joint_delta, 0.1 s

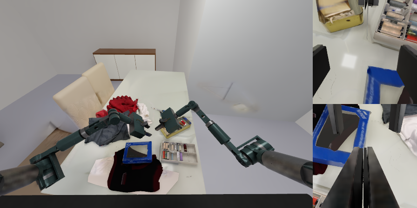R joints -51 85 60 -62 71 85 -78, 546 -11 170, -15 74 -65, 98 20 0, 0. L joints -119 -78 147 -98 -45 65 20, 537 49 158, 14 -63 -76, -98 -21 0, 59. Torso joints 196. Base. Camera 104 0 780, 76 -1 -66, 0 -100 0

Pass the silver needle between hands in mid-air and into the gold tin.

R500500500500500500500499 L504496497500502503502501 B500500500
